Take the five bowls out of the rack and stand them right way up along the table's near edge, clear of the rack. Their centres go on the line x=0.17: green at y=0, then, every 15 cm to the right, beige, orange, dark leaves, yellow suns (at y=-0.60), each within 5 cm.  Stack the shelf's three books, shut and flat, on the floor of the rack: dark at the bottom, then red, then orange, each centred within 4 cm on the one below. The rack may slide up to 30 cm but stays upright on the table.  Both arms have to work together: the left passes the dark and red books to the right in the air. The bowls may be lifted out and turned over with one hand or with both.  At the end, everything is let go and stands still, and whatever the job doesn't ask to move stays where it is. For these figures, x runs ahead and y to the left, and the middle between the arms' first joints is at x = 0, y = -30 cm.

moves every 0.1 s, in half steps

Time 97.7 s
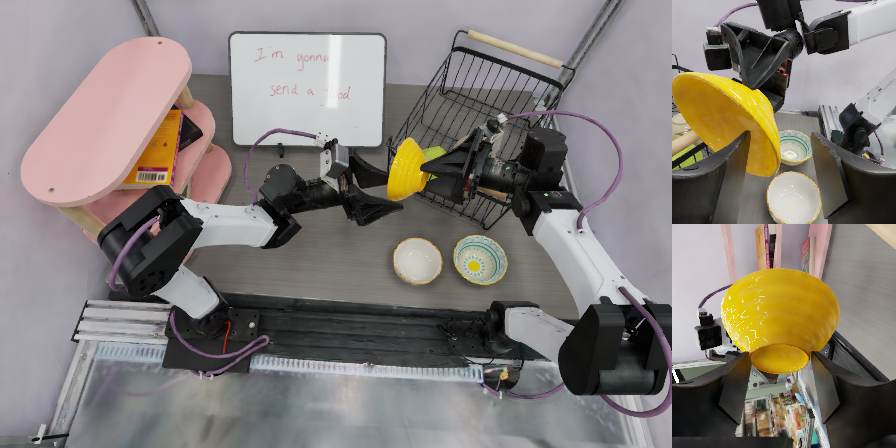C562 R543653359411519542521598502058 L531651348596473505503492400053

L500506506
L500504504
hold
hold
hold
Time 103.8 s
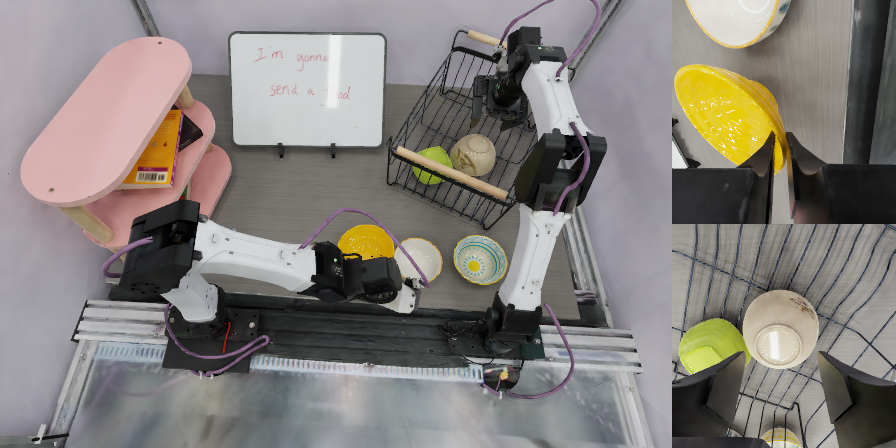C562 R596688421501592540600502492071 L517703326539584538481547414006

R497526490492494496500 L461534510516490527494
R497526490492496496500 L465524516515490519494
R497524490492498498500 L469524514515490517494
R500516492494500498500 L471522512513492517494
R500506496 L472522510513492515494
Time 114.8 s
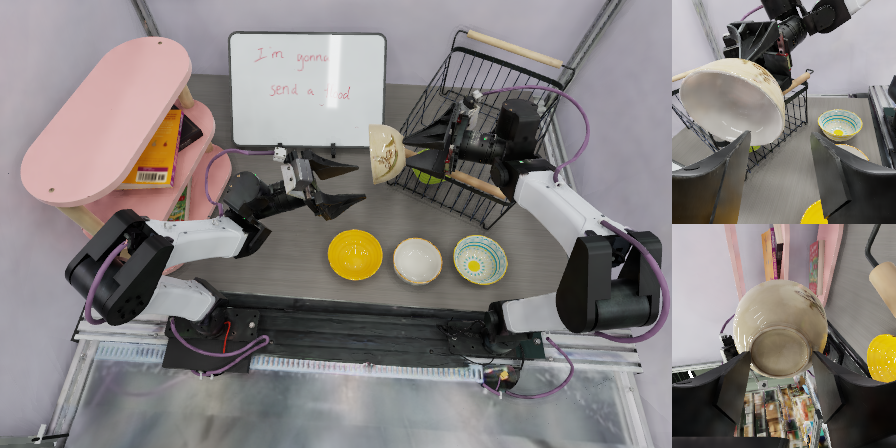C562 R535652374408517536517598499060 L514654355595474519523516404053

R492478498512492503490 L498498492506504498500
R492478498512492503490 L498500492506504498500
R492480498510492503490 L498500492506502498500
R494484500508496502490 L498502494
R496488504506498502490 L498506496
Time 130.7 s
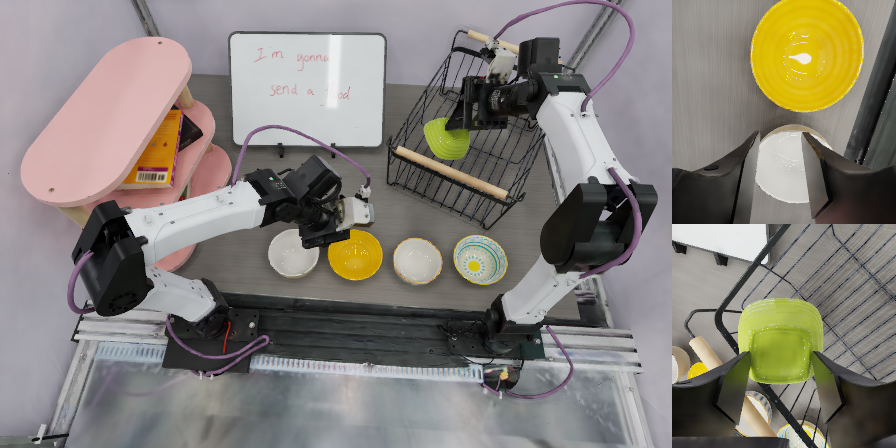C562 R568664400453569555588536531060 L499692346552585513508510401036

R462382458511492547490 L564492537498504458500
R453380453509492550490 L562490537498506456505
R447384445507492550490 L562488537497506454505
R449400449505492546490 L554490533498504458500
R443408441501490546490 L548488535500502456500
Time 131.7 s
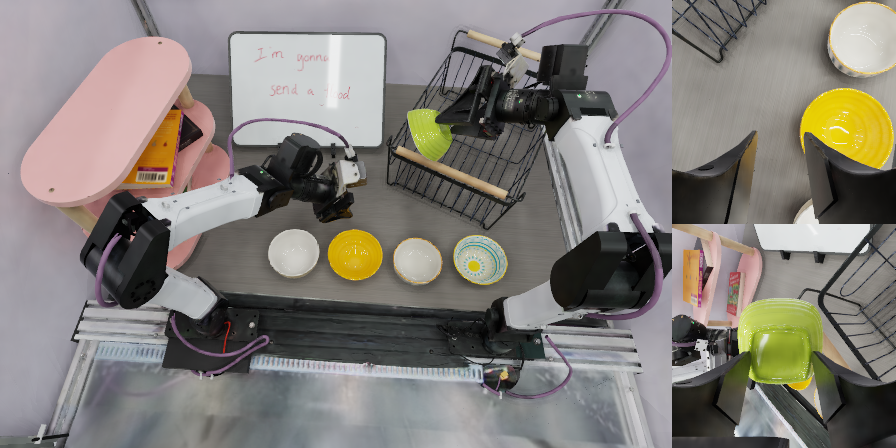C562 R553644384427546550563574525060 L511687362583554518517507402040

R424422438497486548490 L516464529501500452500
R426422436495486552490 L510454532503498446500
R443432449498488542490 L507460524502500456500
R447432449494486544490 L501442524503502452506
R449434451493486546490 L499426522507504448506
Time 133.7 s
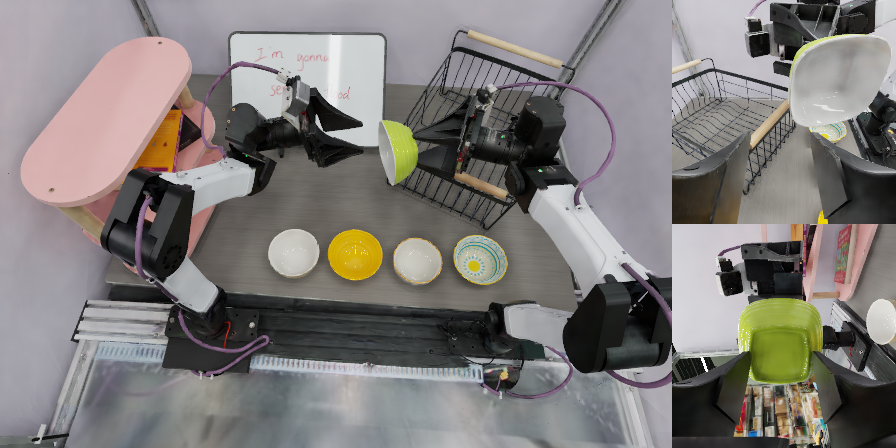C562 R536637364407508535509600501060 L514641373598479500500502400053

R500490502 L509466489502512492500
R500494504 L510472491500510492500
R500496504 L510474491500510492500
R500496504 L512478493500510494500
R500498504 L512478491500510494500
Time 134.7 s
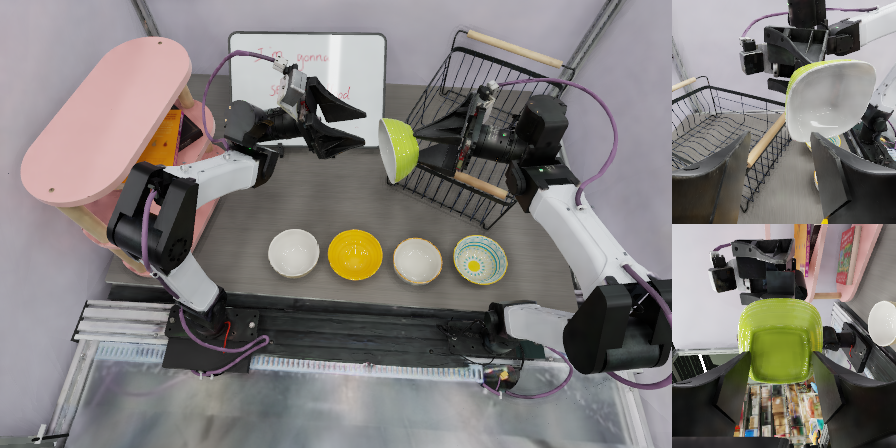C562 R536635364406507534509600503060 L514635372596474495495503400053

R500504504 L510500495
R500504504 L508500496
R500504502 L504498498
R500504502
R500504502
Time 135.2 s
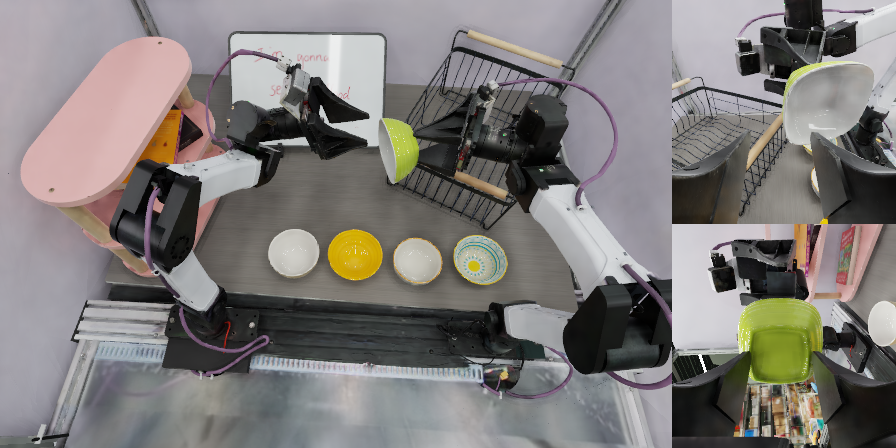C562 R536635364406507534509600503060 L516635372596473493493502400053

hold
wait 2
L520498497
L534496496
L544494496
L532498504
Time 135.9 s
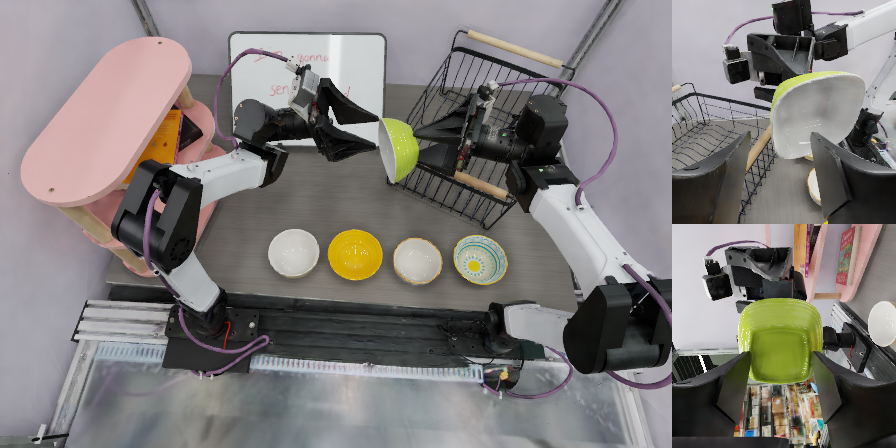C562 R536635364406507535509600503060 L520633368596473488489504401053

L527502515498490502500
L523506519496490502500
L525502517498490502500
L523500515498492500500
L521502517496490500500
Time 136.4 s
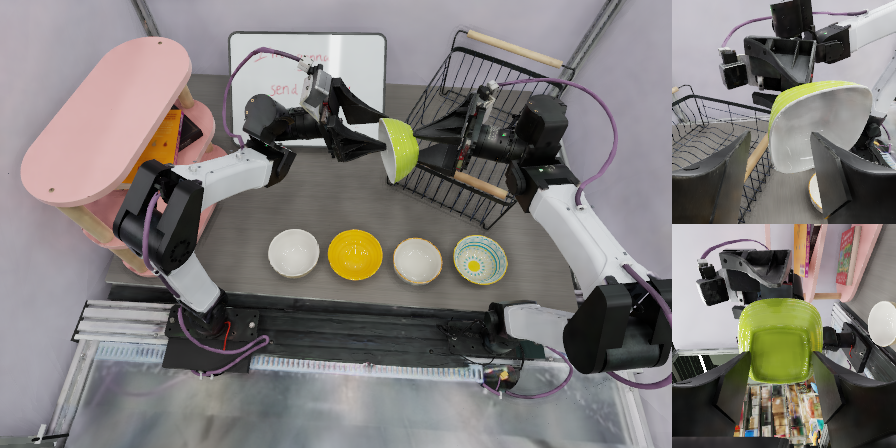C562 R536635364406507535509600503060 L524633368596474488489505401053

L521504517496490500500
L521504515496492500500
L517502513498492500500
L511502515498492500500
L505504516498492500500
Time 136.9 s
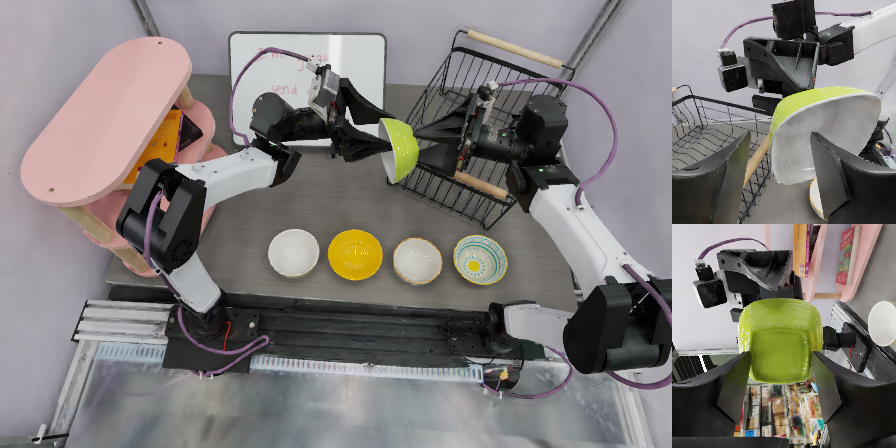C562 R536636364406507535509600502060 L527633368596474489489504401053

L503502516498492500500
L503502514498492500500
L503502514498492500500
L501502512498494500500
L500500508
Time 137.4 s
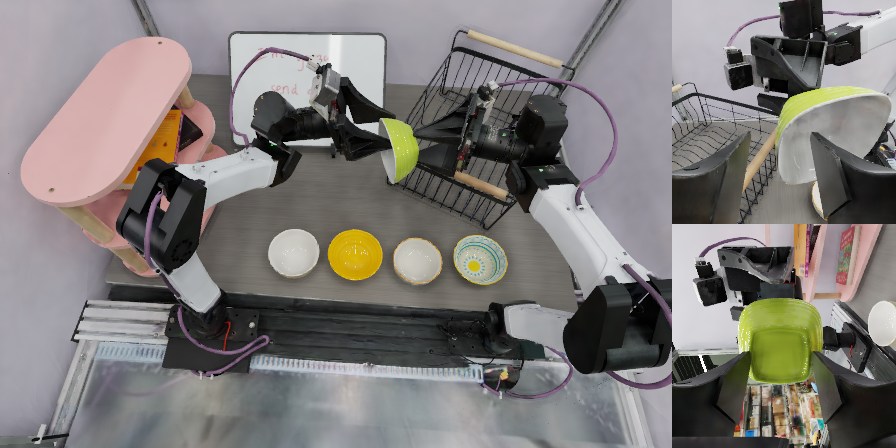C562 R536636364406507535509600502060 L527633370596475492492503400053

hold
hold
hold
hold
hold
L500500498502500500460
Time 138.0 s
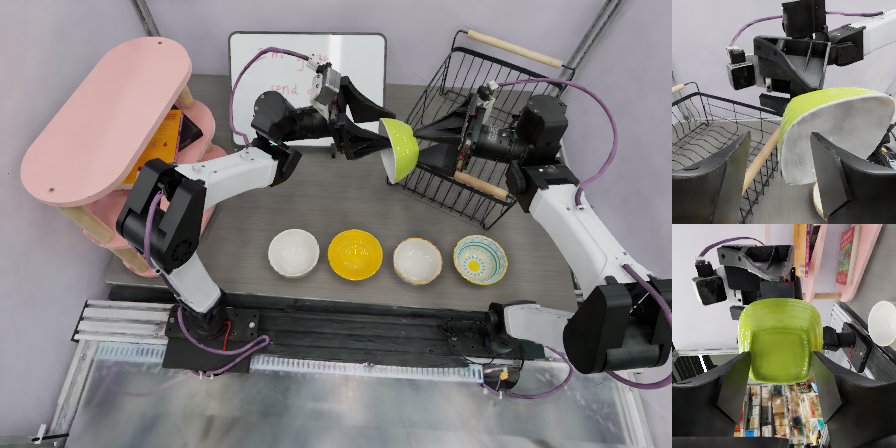C562 R536636364406507535509600502060 L527633370596474493493503400053

L500500498500500500460
L500500498500500500460
L500500498500500500484
L500500498500500500491
hold
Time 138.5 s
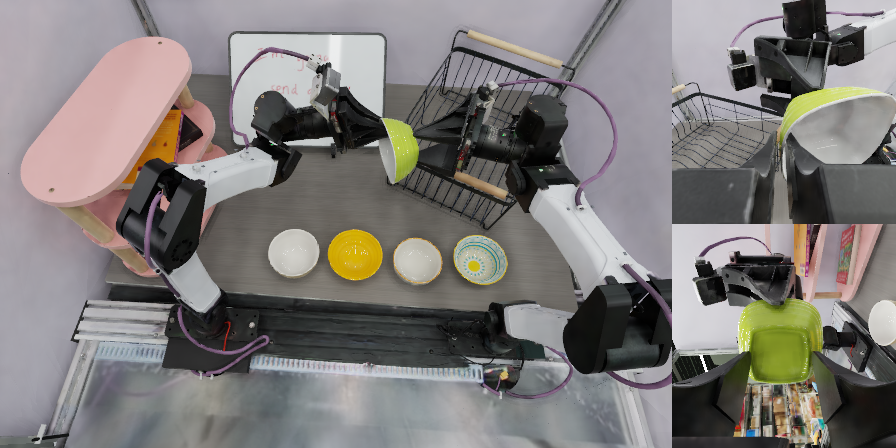C562 R536636364406507534508600502060 L527633370596474493493503400004

hold
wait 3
R500500502500500500519
R500500502500500500519
R500500502500500500518
R500500500
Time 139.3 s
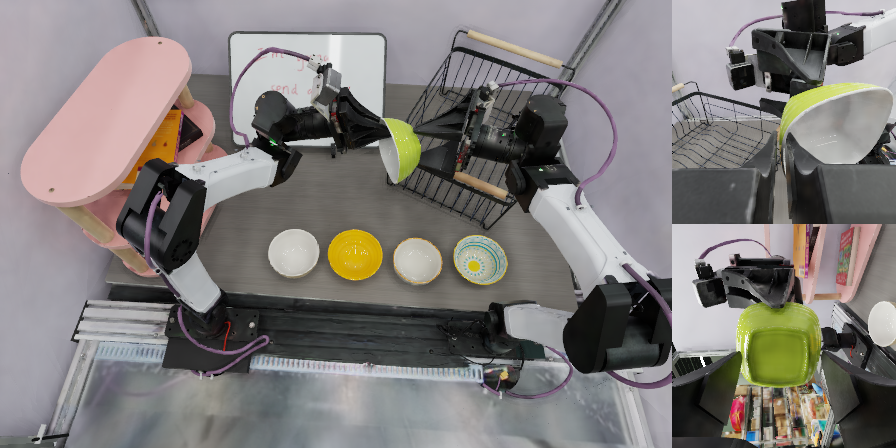C562 R536636364407507535509600502078 L528633370596475493493503400004

hold
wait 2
R528496504 L472514508504492506497
R555494511 L447530515507484514497
R555492511 L447530515505484514497
R538490504 L446534529509476520497
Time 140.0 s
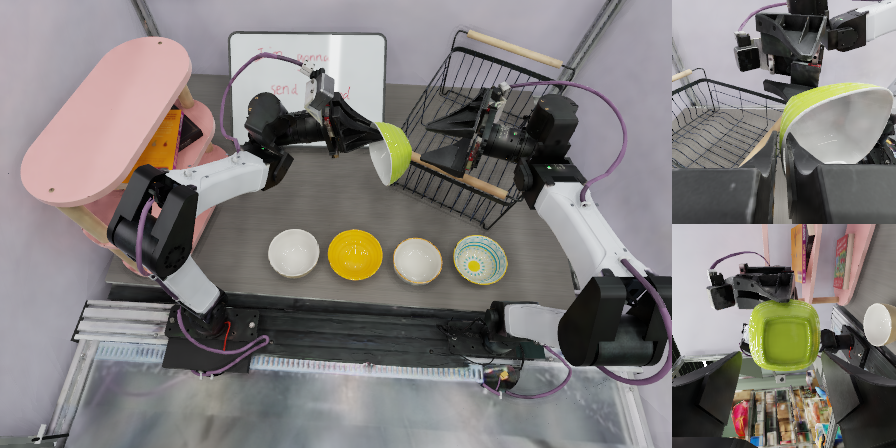C562 R542637367408508538508600498078 L523637372598479499499503400004

R512484491504492500500 L458540538513472523497
R501478486508490500500 L459564550512464531497
R501476490508494500500 L455576561512458535497
R502478492508494500500 L446580565510456539497
R502478494508496500500 L439580559508456544497
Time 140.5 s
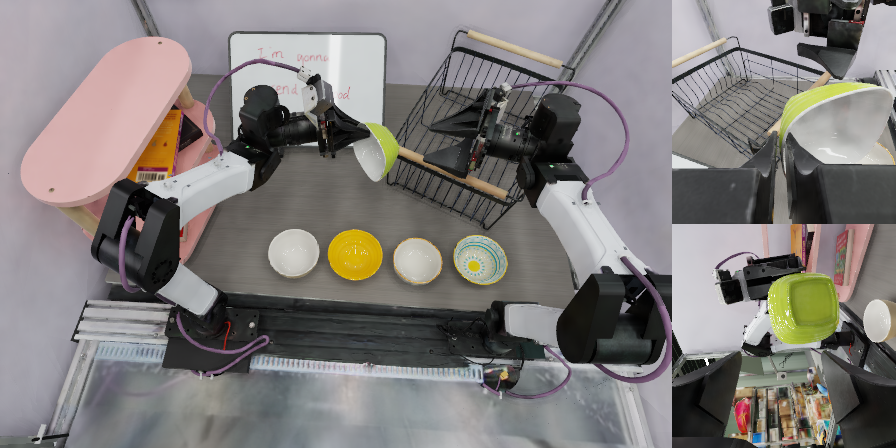C562 R543637366407508536508600499078 L517646380599496517517511402004

R502480494508496500500 L425578548507460546497
R502488496 L416572539503464548497
R502496496 L405562525501470550497
L401556514497474550497
L424534506498482538497
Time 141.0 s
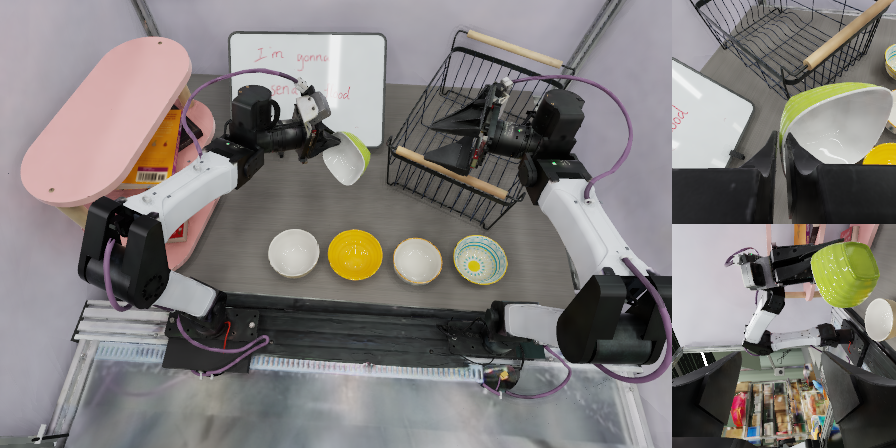C562 R542635365406507534508600502078 L502660386590525537534516407003

L424520498498488536497
L422514494496490534497
L430504494498492528497
L421502488494492530497
L421504480492496533497
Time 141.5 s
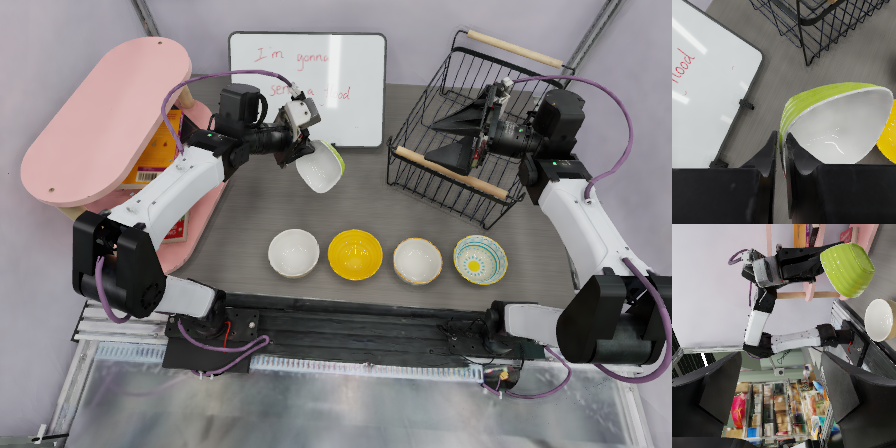C562 R543635366406507534508600501078 L489666385579545542538518409003

L427502482492496529497
L421506478490498531497
L418514470486500531497
L428508472487500527497
L426514470486502529497
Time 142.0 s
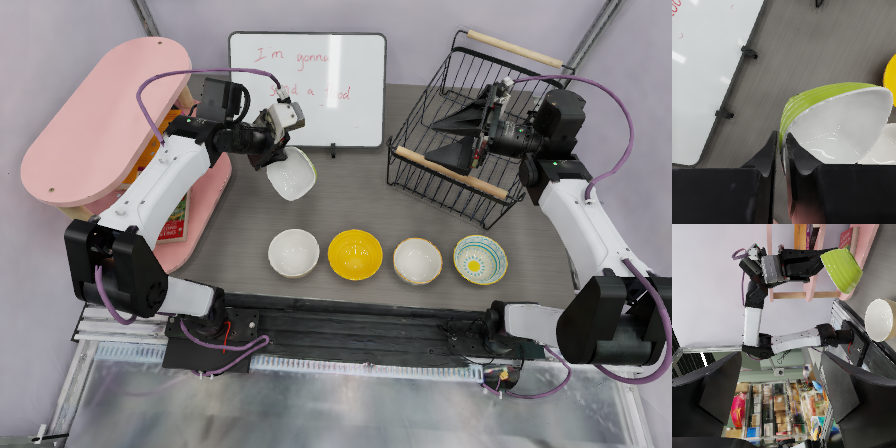C562 R543635365406507534508600502078 L474670382566564540538517409003

L428524464482504531497
L436520467483504527497
L434530466479506527497
L436542459474510530497
L444538465475510523497
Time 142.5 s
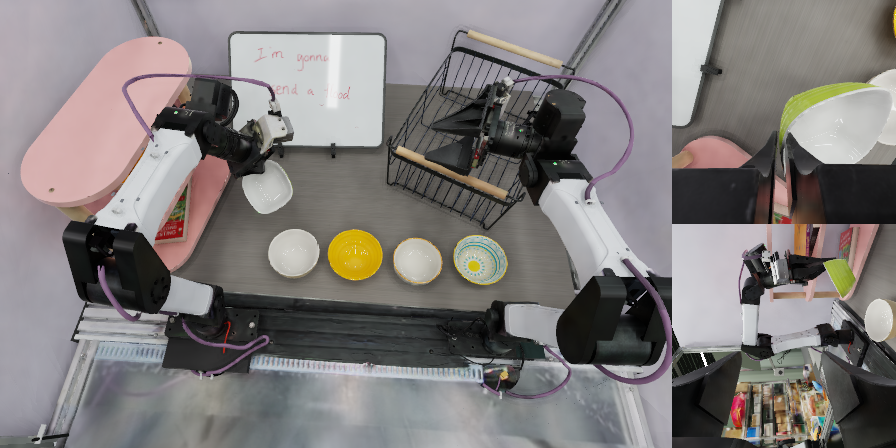C562 R543635365406507534508600502078 L462675376552579532535514407003

L448544459473512524497
L449548453471516524497
L460538460475514519497
L461550452469518520497
L463558446465520518497
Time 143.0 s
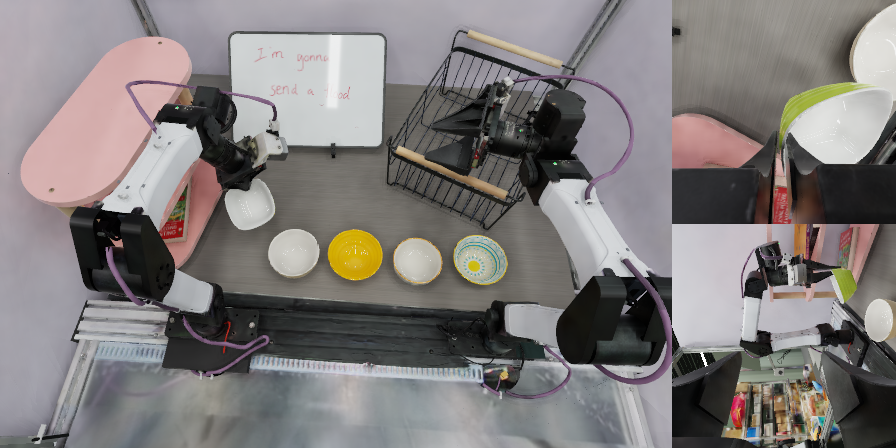C562 R543635365406507534508600502078 L454683370541590516526506404003

L471550452469516514497
L471560442465518514497
L472568431461520514497
L478560437464518510497
L478566431461520510497
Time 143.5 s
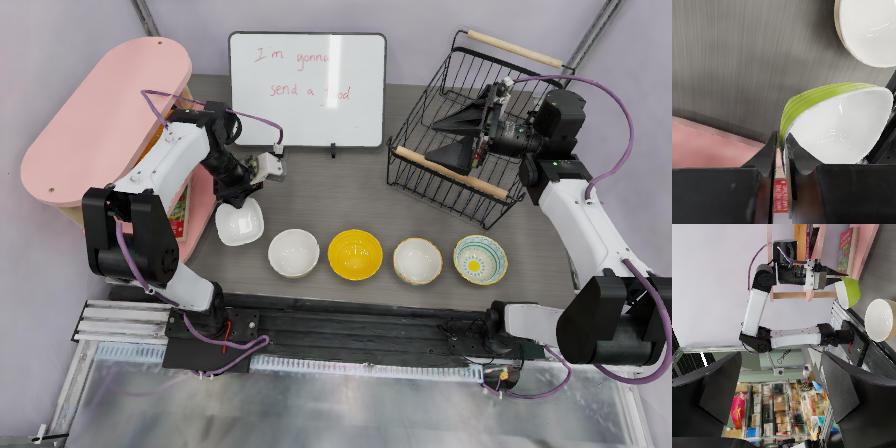C562 R543635365406507534508600502078 L449693363531595499516493402003

L480564433461520510497
L482560435462518510497
L485558441466514508497
L489550451472510504497
L494544458478510501497
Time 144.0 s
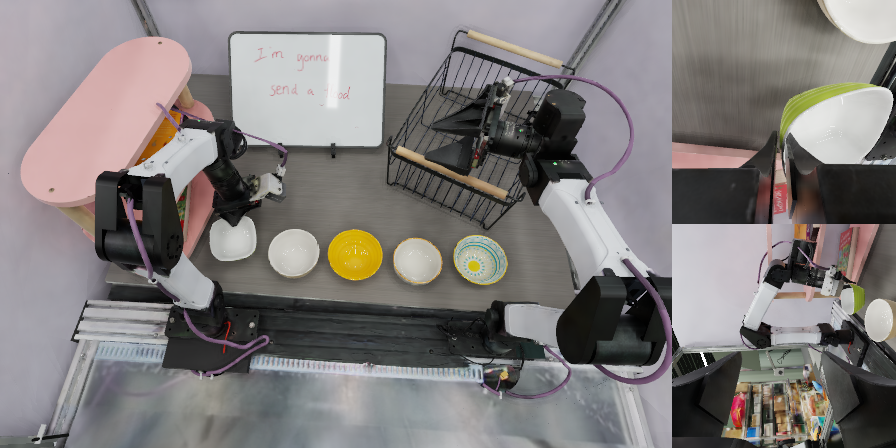C562 R543635365406507534508600502078 L445702356523596483509480402003

L498542466480508501497
L500536472484506499497
L501532474486504499497
L503530474486504497497
L502528472486504497497
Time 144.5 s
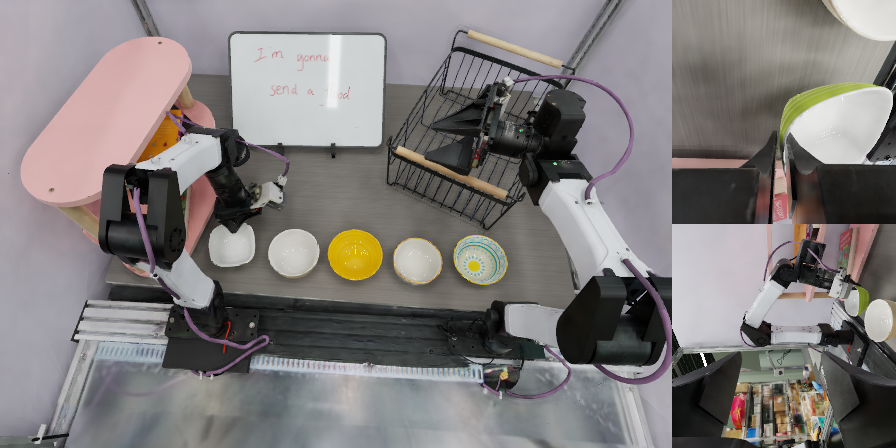C562 R543635365406507534508600502078 L444707355521596479507477403003

L502528472484504497497
L502524472484504497497
L505518474486504497497
L505514474488502497497
L505510474488502497497
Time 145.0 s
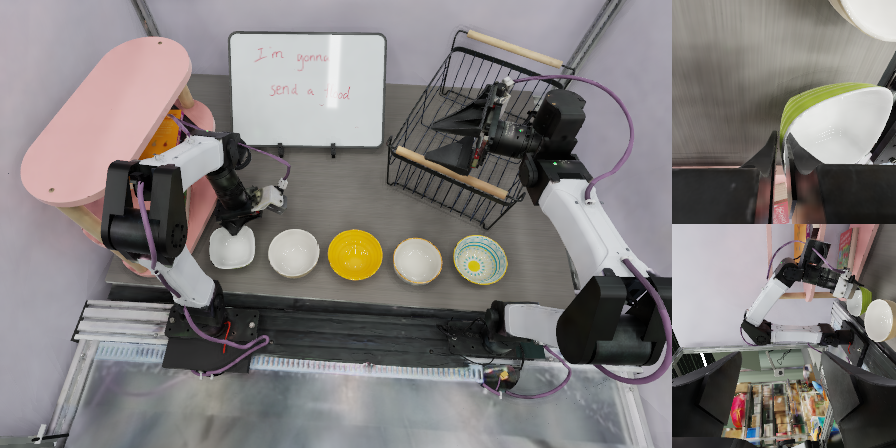C562 R543635365406507534508600502078 L443710355520596478506476403003

L505508474488502497497
L505508474488502497497
L507508474486502495497
L507506476488500495497
L507504480490500497497
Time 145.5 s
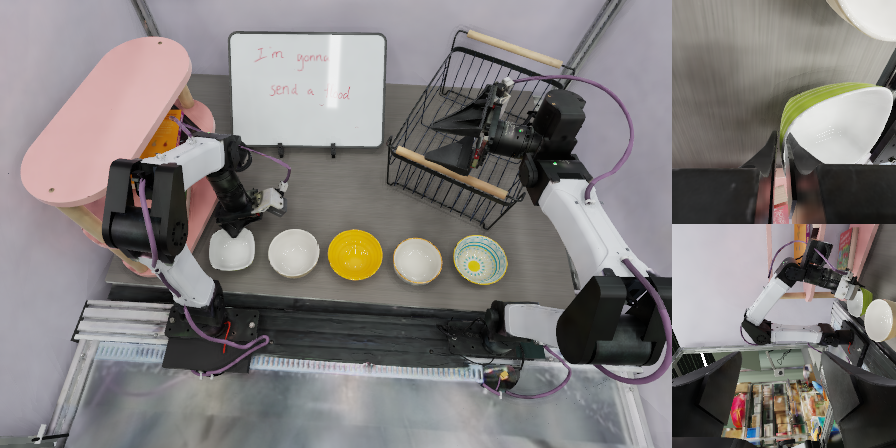C562 R543635365406507534508600502078 L443711353519595476505474404003

L507500482492500496497
L505498486494500496497
L503496490496500496497
L502498494
hold
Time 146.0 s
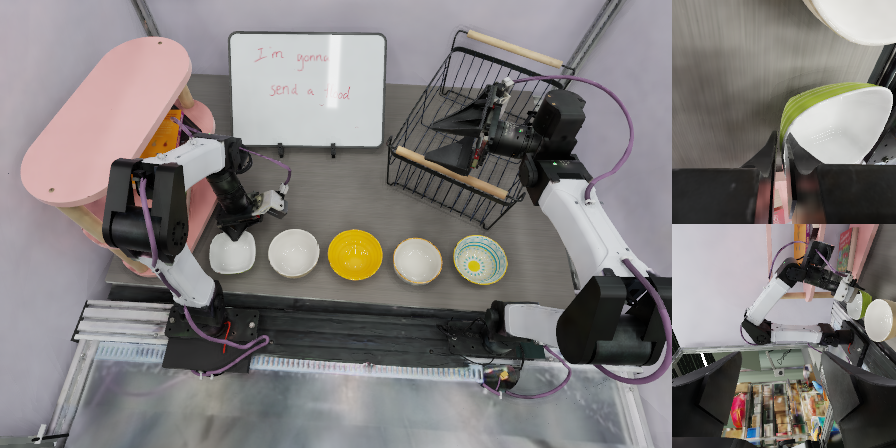C562 R543635365406507534508600502078 L444711351521594472504471404003

hold
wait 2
L498508502496498500497
L496516502
L496520502492498498497
L498516504
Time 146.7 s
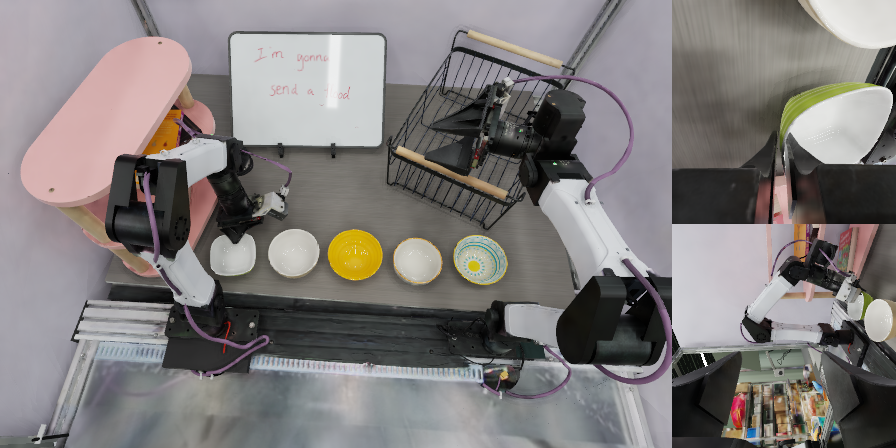C562 R543635365406507534508600502078 L444713350521593468504467406003

L498516506
L499516510500500498497
L497518510498500498497
L497522512
L497516514
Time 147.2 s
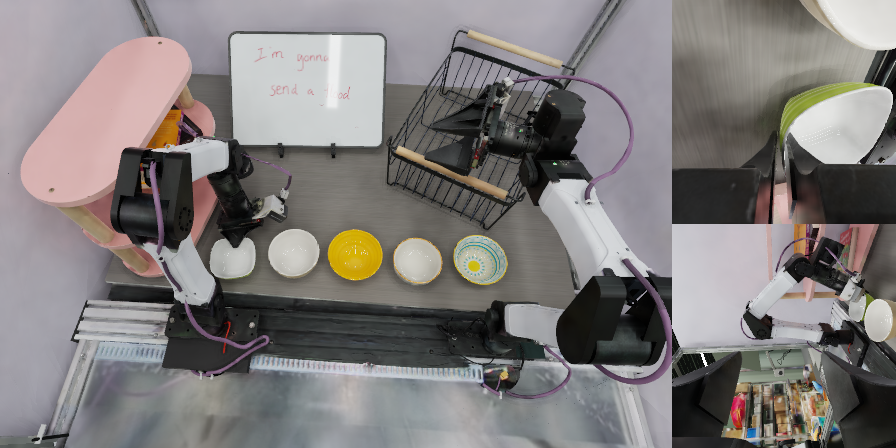C562 R543635365406507534508600502078 L444716349521591464504462408003

L499510518
L499506518506498498497
L499506518506498498497
L499506518506498498497
L499506518506500500497
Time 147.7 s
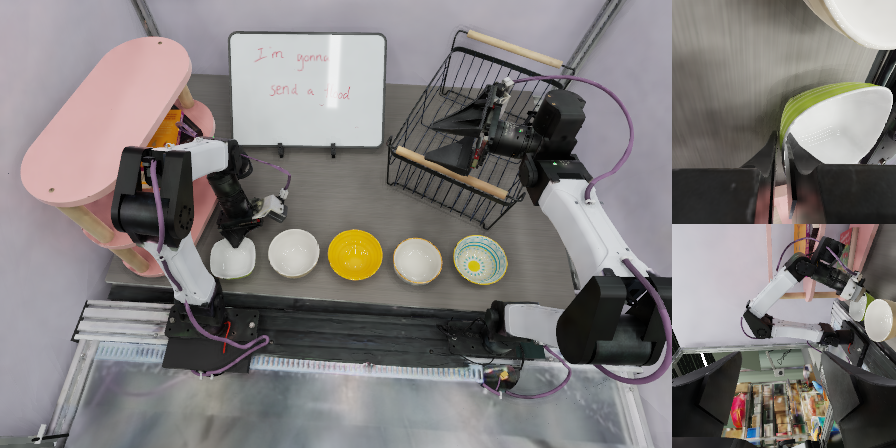C562 R543635365406507534508600502078 L444716349522590463504462408003

L499506516506500500497
L499506516506500500497
L501504516506500500497
L499504516506500500497
L499504516506500500497
L501504516506500500497
L501504514506502500497
L501504512506502500497
L501504512506502500497
L501504512506502500497
L501504512506502500497
L499504512506502500497
L501504512506502500497
L501504512506502500497
L501502512506502500497
L501504512506502500497
L499504512506502500529
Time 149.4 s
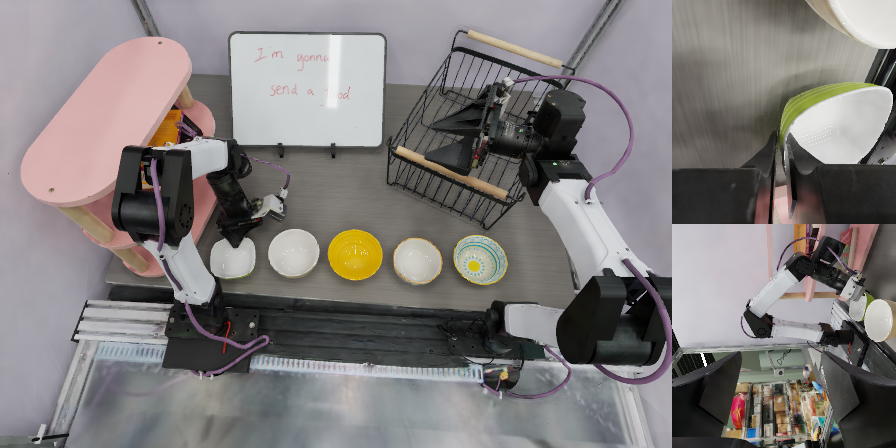C562 R543635365406507534508600502078 L444716349523590463504461408005

L499502512506502500529
L498502508504500502525
L497492484494498502500
L497488476490498503500
L497488474488498503500
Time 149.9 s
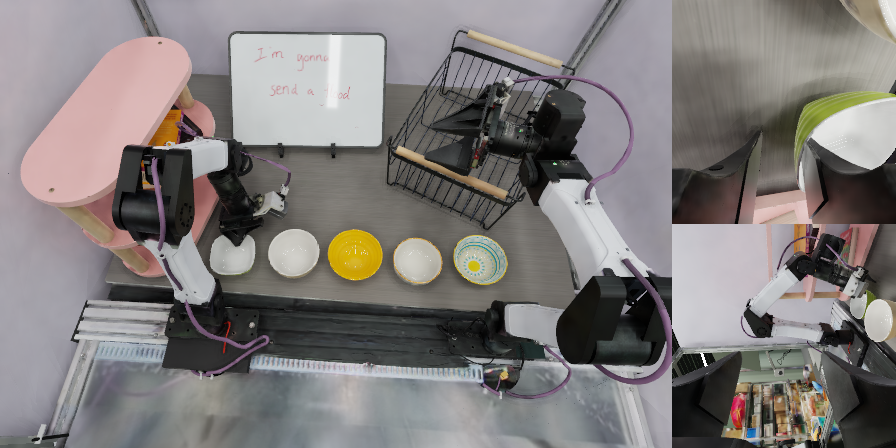C562 R543635365406507534508600502078 L444718354524592470502469405031

L497488474488498503500
L497488476490498503500
L497490480490498503500
L498456498494498502500
L497422514
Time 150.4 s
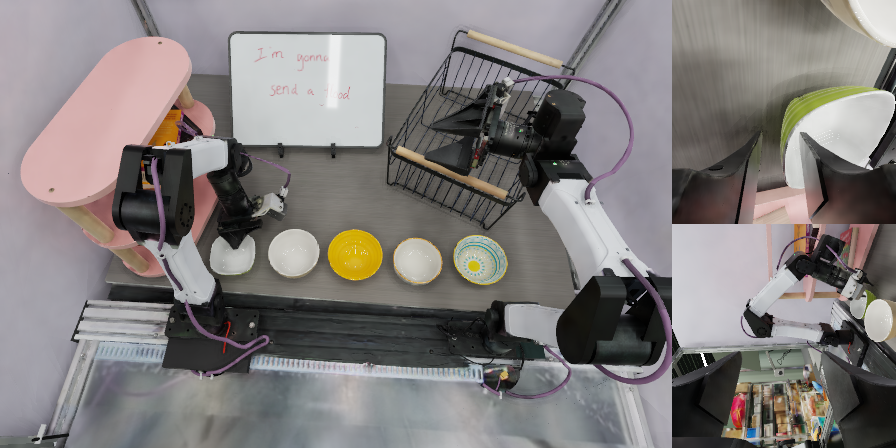C562 R543635365406507534508600502078 L444717351523591465503464407031

L498400530508492506500
L498396528517486511500
L495416512523478517505
L494434508527474523505
L497452512531472524505
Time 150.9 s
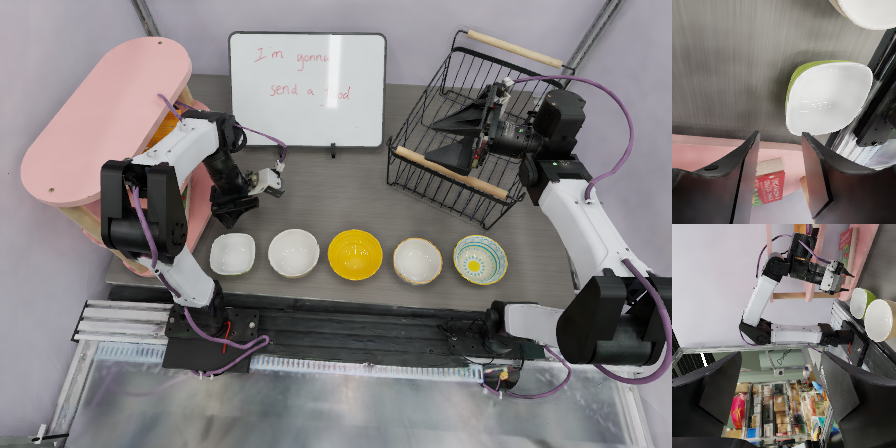C562 R543635365406507534508600502078 L443699358518596479514477404036

L497460520535470526500
L494462528542468528500
L490460539546468528500
L486458545550468527500
L481454549549470525500
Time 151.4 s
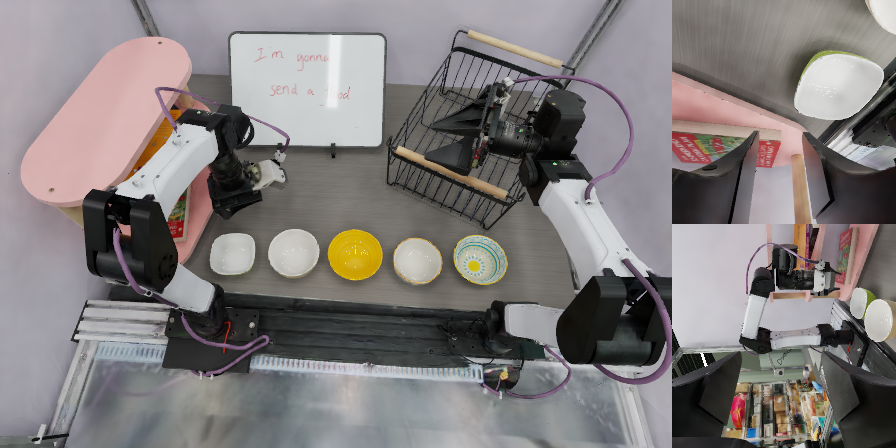C562 R543635365406507534508600502078 L441690360503600501531500405037

L475448557551472525500
L472440566555474525500
L470428574560476527500
L466416582564478527500
L468416582566478526500
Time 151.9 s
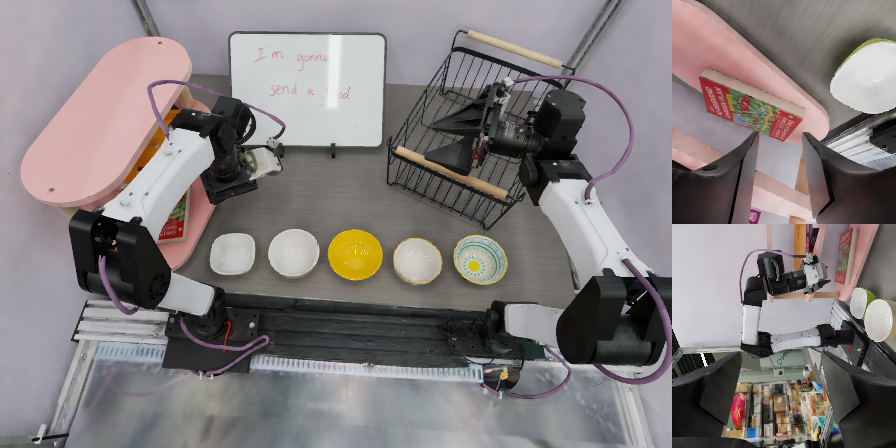C562 R543635365406507534508600502078 L436681366485596524540528413037

L468418578564476527500
L474428568562474527505
L477430563562472527505
L479436557564470527500
L481440549564466529500
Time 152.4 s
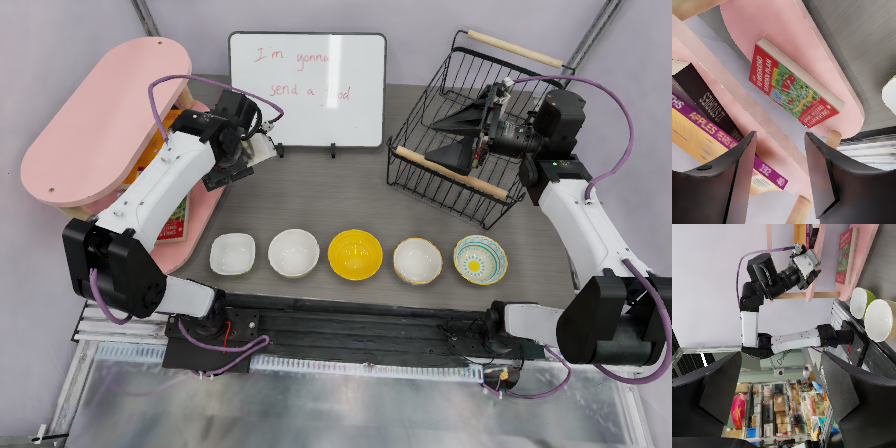C562 R543635365406507534508600502078 L431672372468585542542552426042

L482448541562464529500
L482458533560462529500
L483466525558460529500
L483470523558458529500
L487472521558458529500
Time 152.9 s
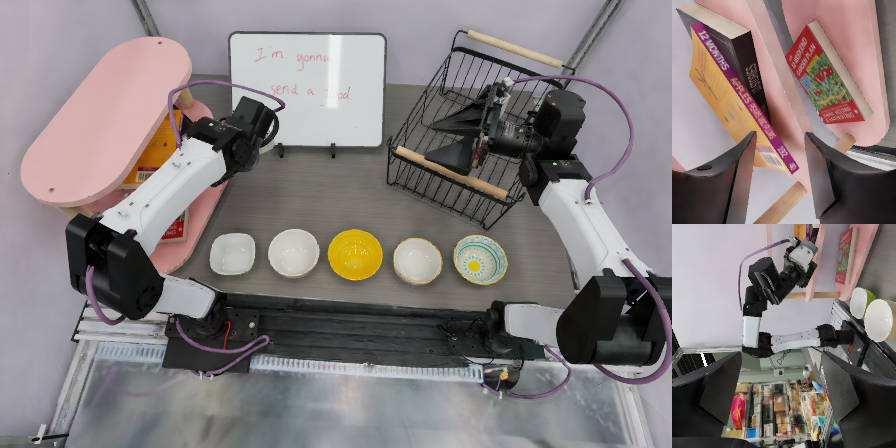C562 R543635365406507534508600502078 L428665375444563554541578452042

L487478519556458529500
L489478515556458529500
L489478513556458531500
L483484511547466525500
L478488509539476520500
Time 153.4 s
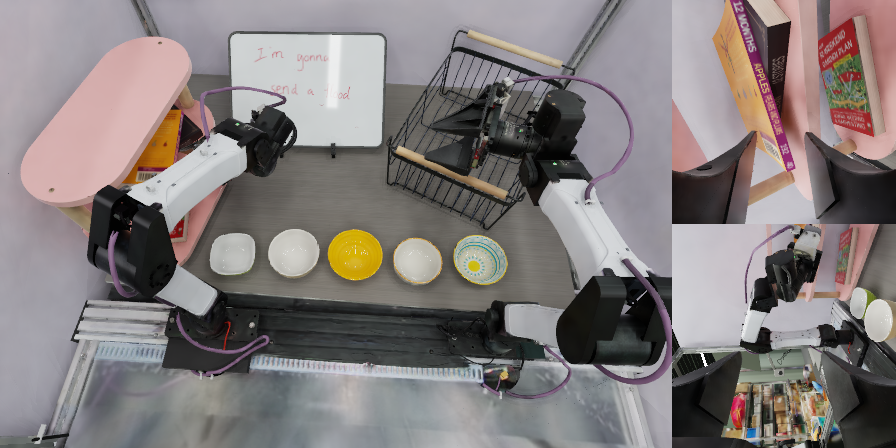C562 R543635365406507534508600502078 L426664376425542551534591476042

L476488509533484514500
L476492509529488512500
L475494511529488508500
L477492511527490509500
L477490511527490509500
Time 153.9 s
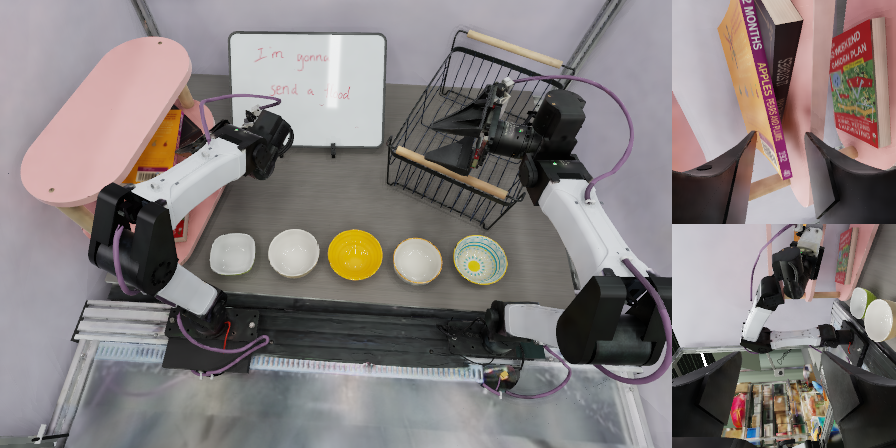C562 R543635365406507534508600502078 L423666377421535550531594483042

L482486509525492509500
L486484507522494507500
L492482506520494505500
L492482504518494505500
L492482502518494505500
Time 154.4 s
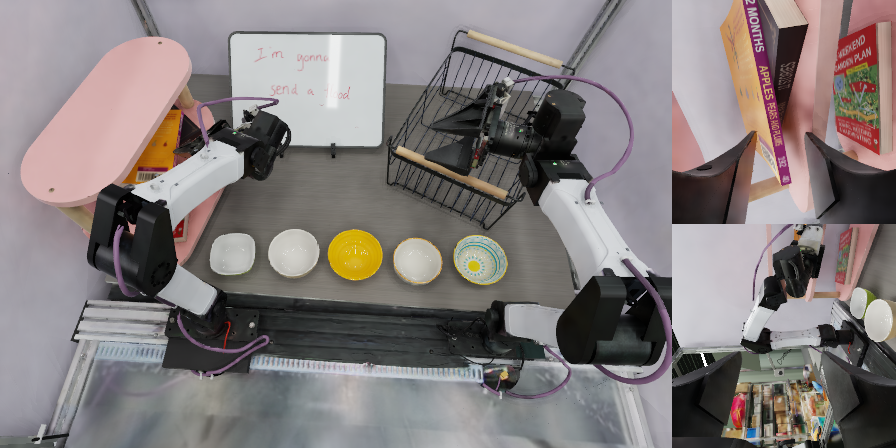C562 R543635365406507534508600502078 L422666378420533550530594486042

L492482502518494505500
L494486502516496503500
L496490502512496503500
L500494502508498502500
L500498502
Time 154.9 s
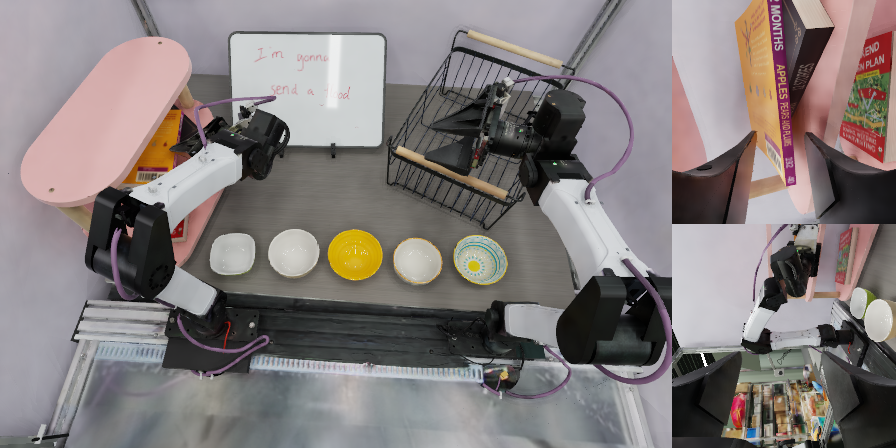C562 R543635365406507534508600502078 L421664378418527550528596494042

hold
L502504502
L502504500
L502504500
L500504500
L500504500
L502504500
L500504500
L500504500
L488504503
L474506505
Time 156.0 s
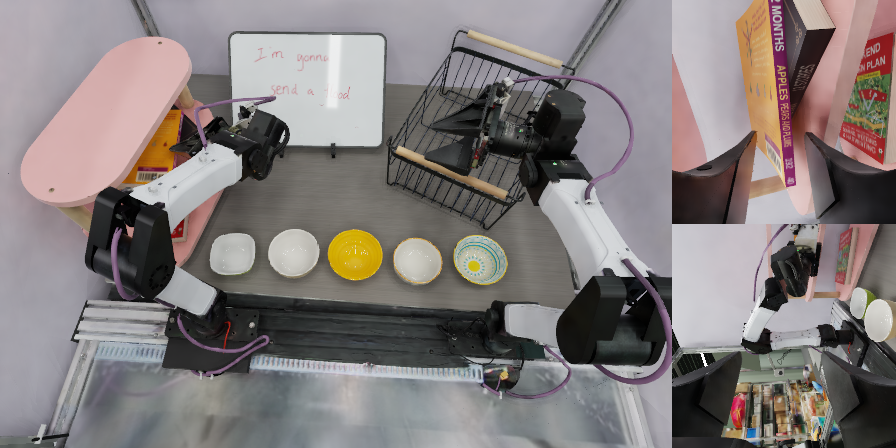C562 R543635365406507534508600502078 L420664378417526549527596494042

L476504505
L476498509
L485494515506504494500
L483498515504504494500
L487498515504504494500
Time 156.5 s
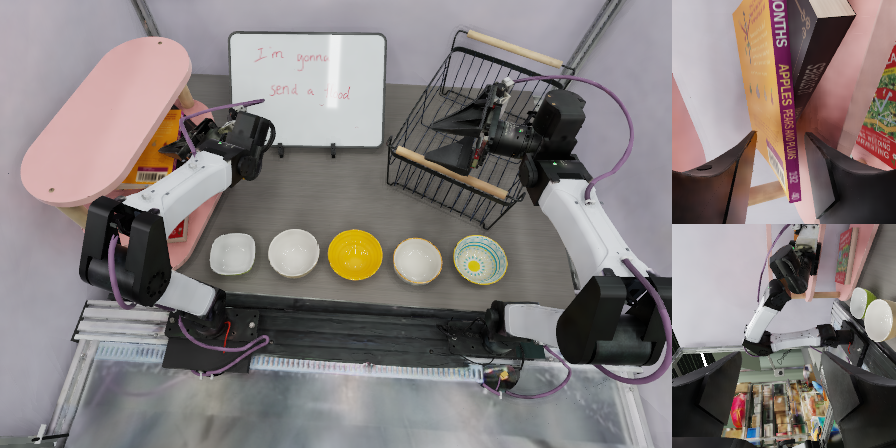C562 R543635365406507534508600502078 L414665378416526547526596493042

L491498515504504494500
L493500514504506494500
L489500513504504494500
L487500513504504494500
L489498513506504494500
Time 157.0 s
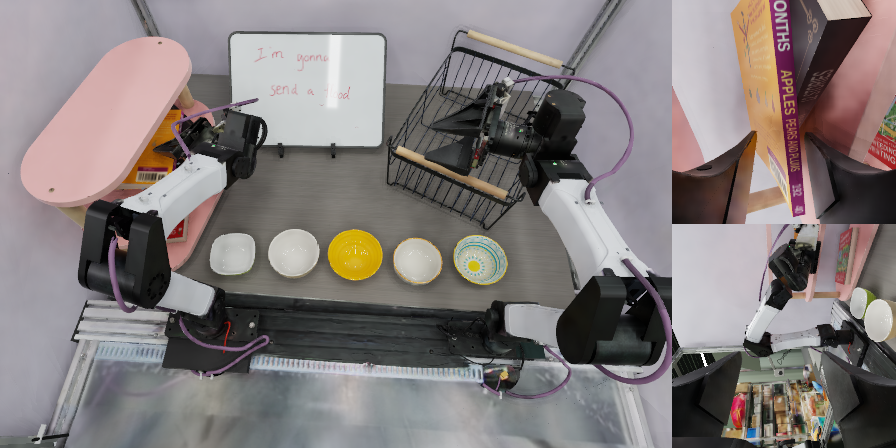C562 R543635365406507534508600502078 L411665378415526546526596493042

L497498512506506494500
L501498512506506494500
L505496512506506494500
L505498512506506494500
L505498510506506494500
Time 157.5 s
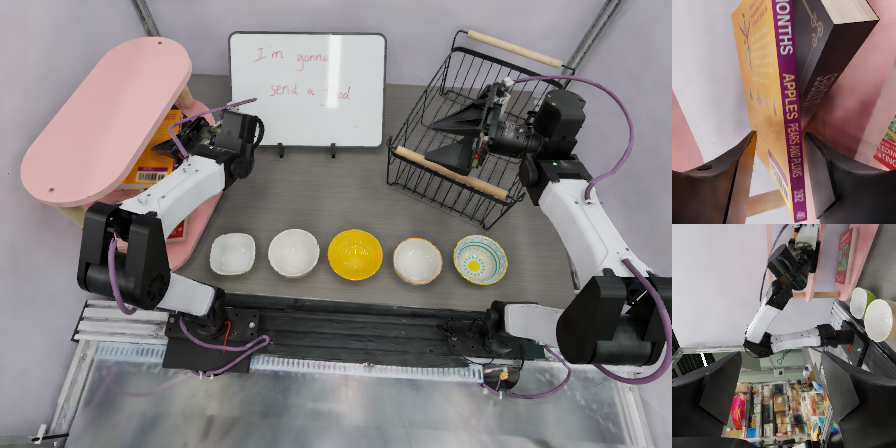C562 R543635365406507534508600502078 L411665379416526547526596493042

L505498510506504494500
L502498508504504496500
L502498506
hold
hold
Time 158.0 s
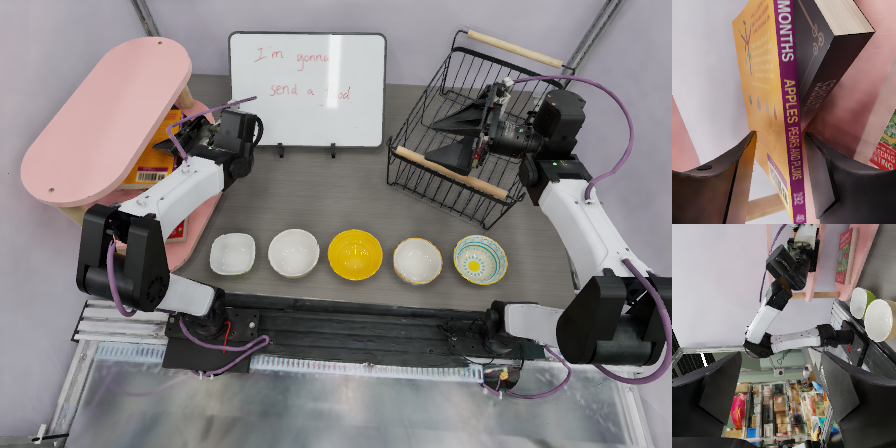C562 R543635365406507534508600502078 L411665380417527549528596494042

hold
hold
hold
L502488498502500506488
L502478498503498512488
L504470498503498518476
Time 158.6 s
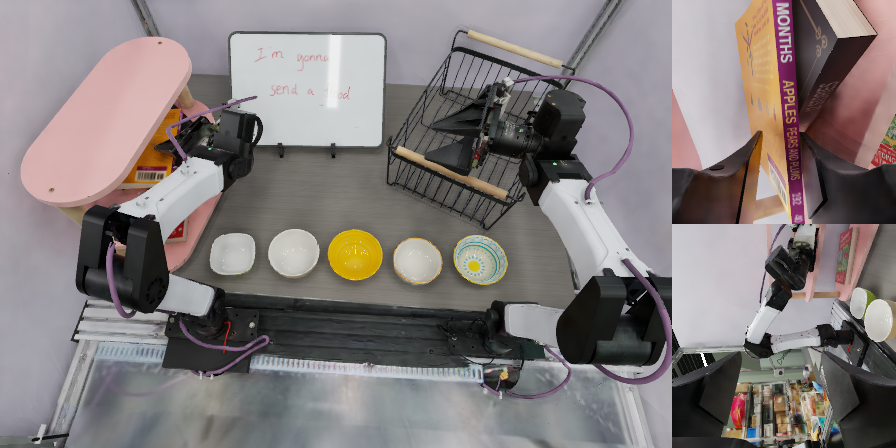C562 R543635365406507534508600502078 L411664380418526550527596494031

L504462496503496524485
L502466492505496520473
L504472492505496516482
L504482494503498510485
L506498496494500508487
